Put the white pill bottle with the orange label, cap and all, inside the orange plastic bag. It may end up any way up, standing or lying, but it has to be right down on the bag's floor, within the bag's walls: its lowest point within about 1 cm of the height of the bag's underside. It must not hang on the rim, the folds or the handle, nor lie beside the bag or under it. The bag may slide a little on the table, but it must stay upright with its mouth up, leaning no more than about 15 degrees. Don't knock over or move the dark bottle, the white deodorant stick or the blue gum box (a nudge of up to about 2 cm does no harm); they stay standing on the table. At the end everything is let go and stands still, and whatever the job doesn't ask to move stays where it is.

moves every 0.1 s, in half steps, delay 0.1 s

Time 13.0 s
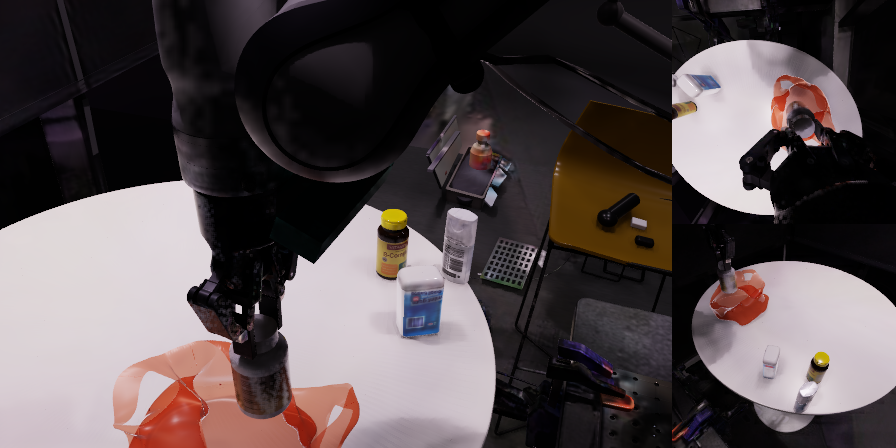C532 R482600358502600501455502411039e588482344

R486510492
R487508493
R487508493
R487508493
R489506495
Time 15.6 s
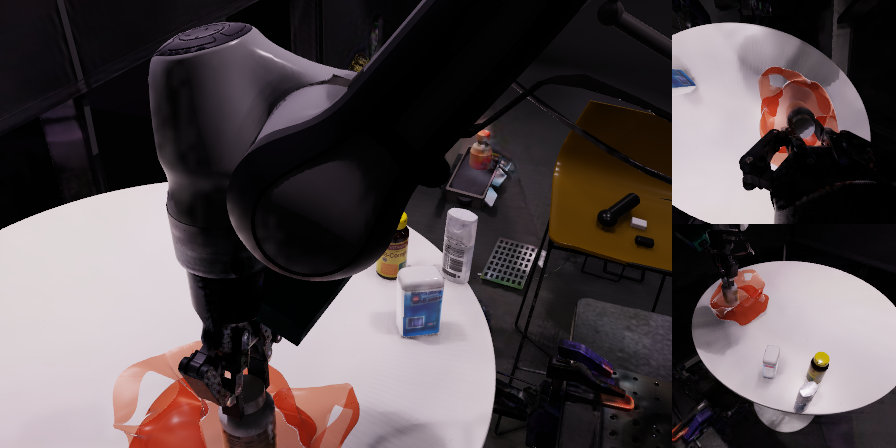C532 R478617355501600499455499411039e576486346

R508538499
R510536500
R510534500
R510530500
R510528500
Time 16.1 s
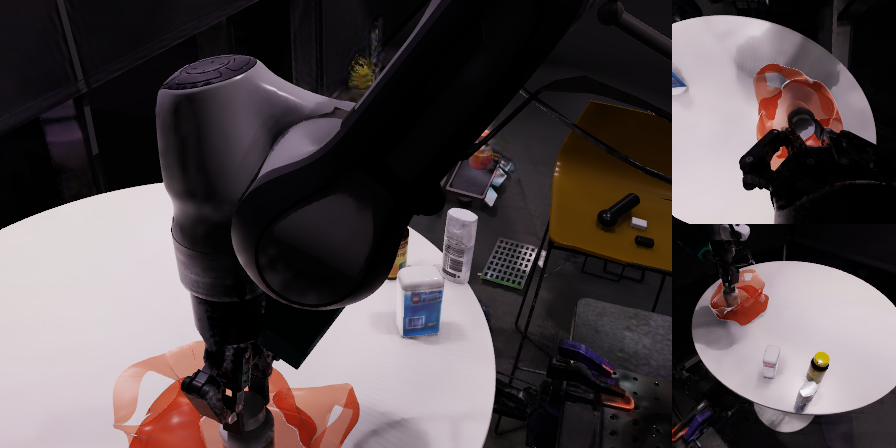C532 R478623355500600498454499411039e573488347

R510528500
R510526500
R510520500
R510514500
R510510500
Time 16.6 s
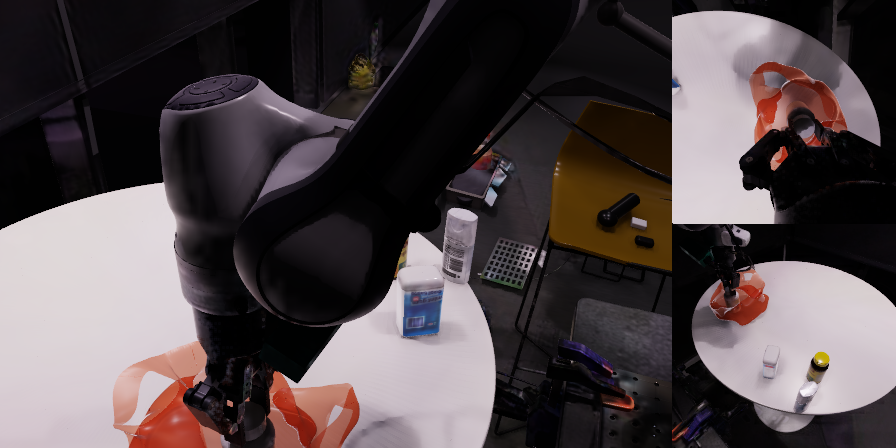C532 R478626355500600498454498411039e571489348

R509506501
R509506501
R508504503
R505502504
R504500505
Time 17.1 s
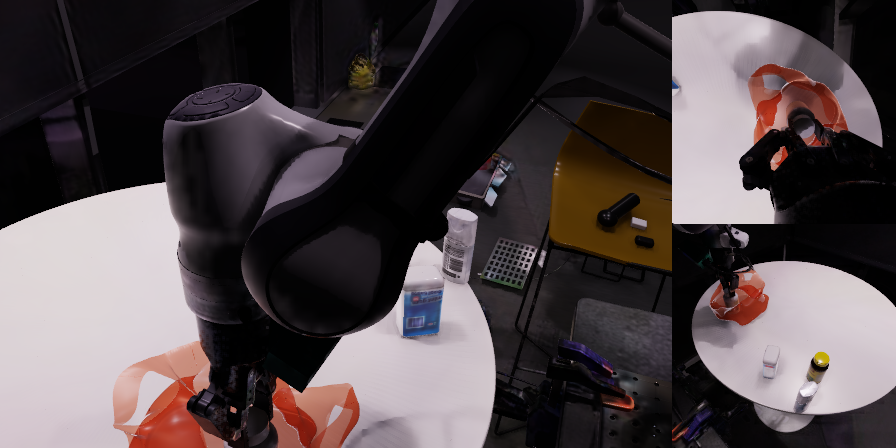C532 R478627355500600499454499411039e571489347

R504498505
R504498505
R503498502
R504500501
hold
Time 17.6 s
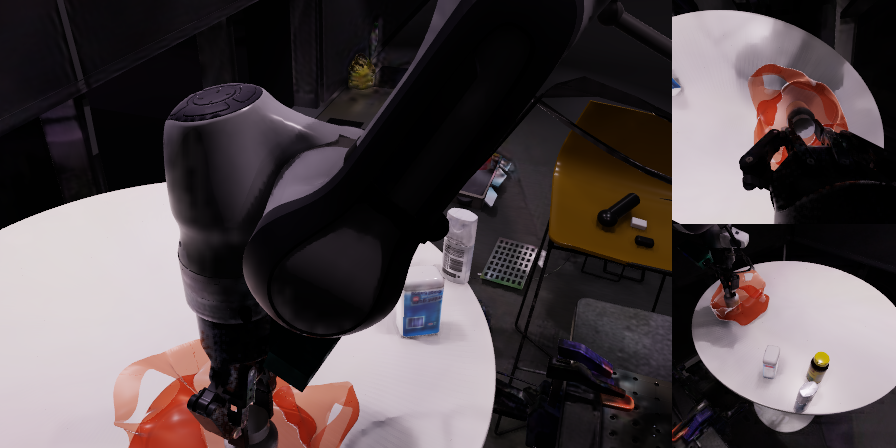C532 R479627355500600500454500411039e571489347

hold
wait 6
R498498499500500500531
R498498499500500500531
R498498499500500500531
R498498499500500500522
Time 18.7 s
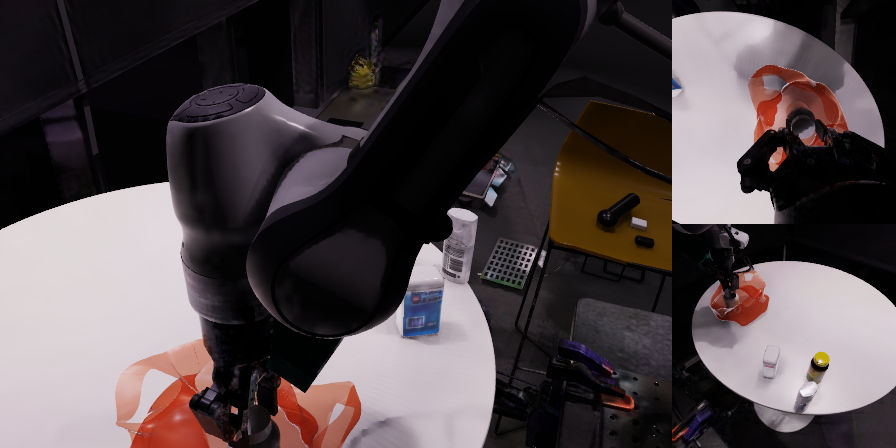C532 R479628355500600500454500411052e571489347

R497498500500500500513
hold
hold
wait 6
R497456500
R497412500
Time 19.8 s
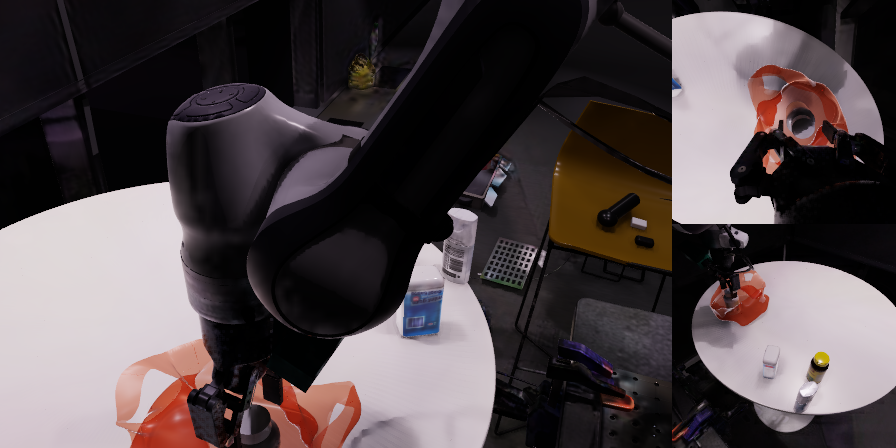C532 R479627355500600500454500411070e572488347

R500374500
R504350501
R508344499497498498500
R510346497
R511394495495498496500
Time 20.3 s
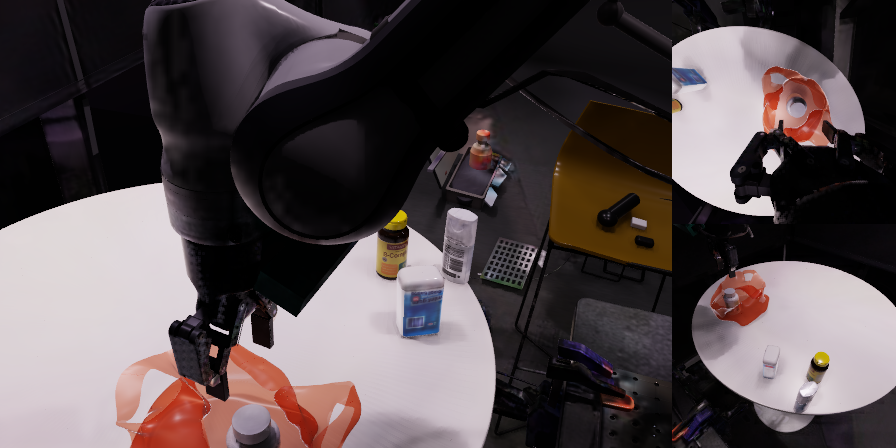C532 R478605356499600502454501411070e582484345

R507442493494498495500
R507484493494498495500
R503506492494498495500
R500510493492498497500
R500510493492498497500
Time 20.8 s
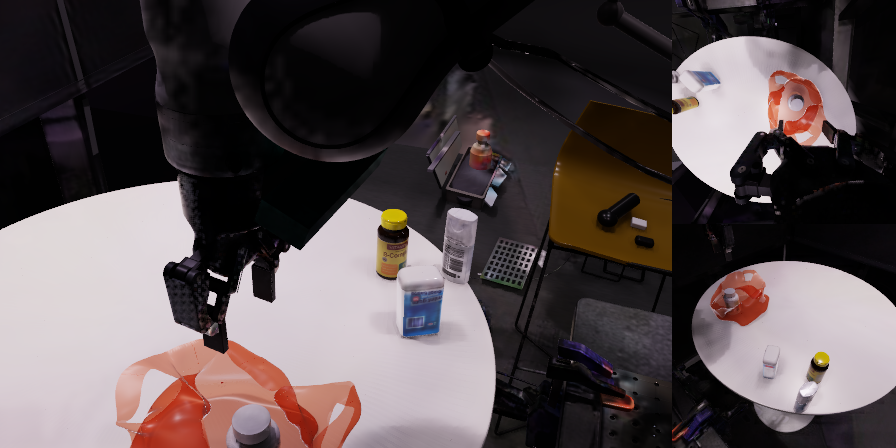C532 R479594356499600503454502411070e589481343

R499508494492498497500
R500506497495498496500
R497502498
R494498498
R495498496
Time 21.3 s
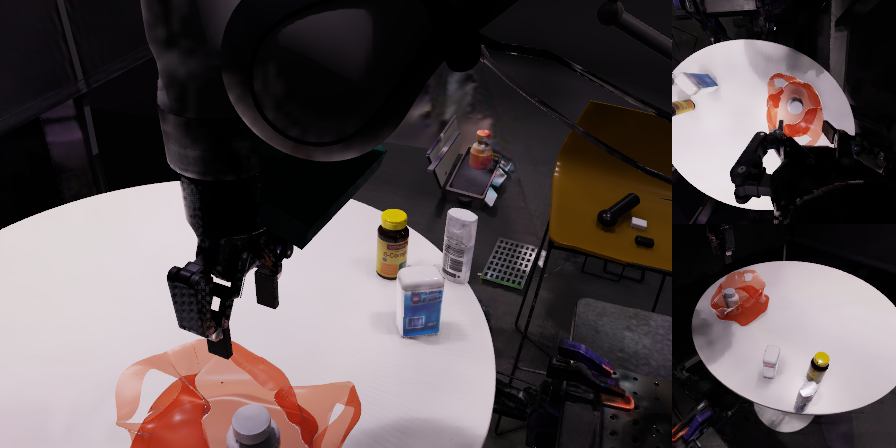C532 R479595356501600500455500411070e588481343

R497498498
hold
hold
hold
hold
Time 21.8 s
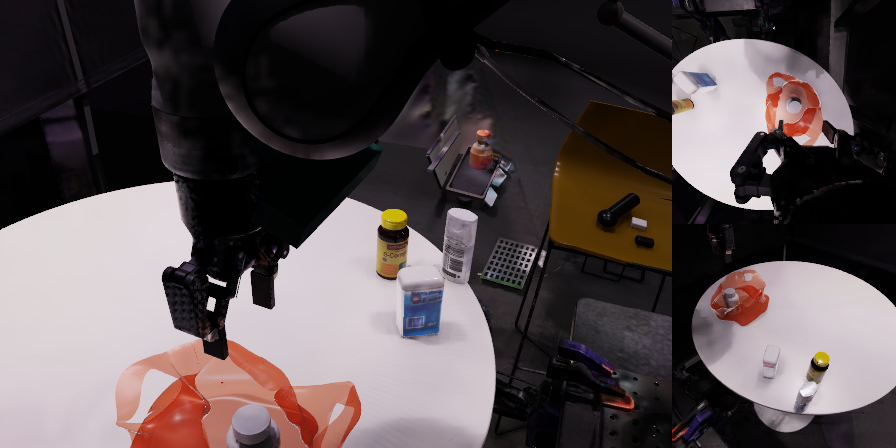C532 R479595355501600500455500411070e588482343

hold
hold
hold
hold
hold
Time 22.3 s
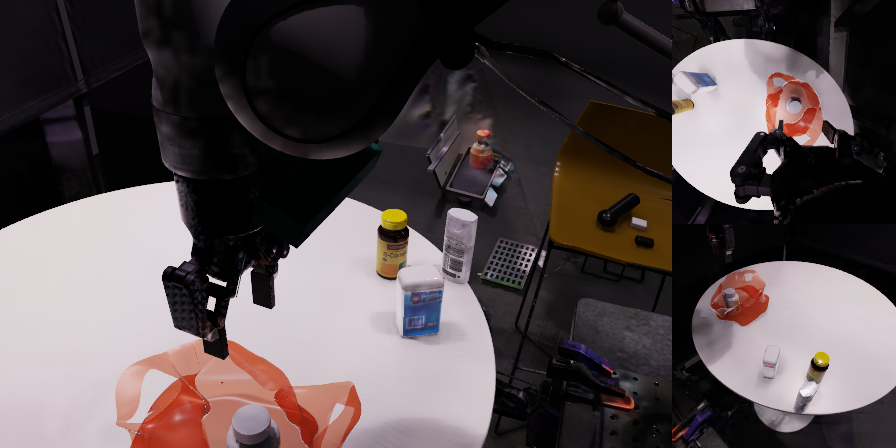C532 R479595355501600500455500411070e588482343

hold
hold
hold
hold
hold
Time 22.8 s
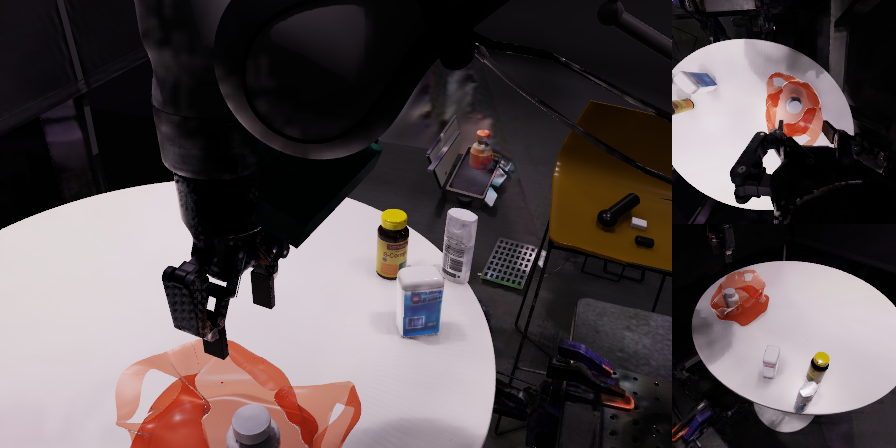C532 R479595355501600500455500411070e588482343

done
